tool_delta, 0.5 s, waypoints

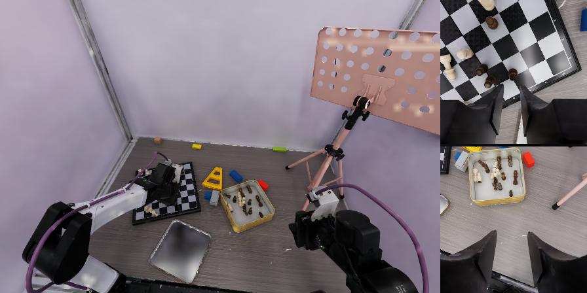R 241 561 251, -22 52 82, 97 0 25, 45. L -179 758 440, 15 83 53, 96 -1 -26, 24. Camera 828, 2 71 71, 100 -3 0

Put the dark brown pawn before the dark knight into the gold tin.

R500500500500500500501 L493501528500500501499
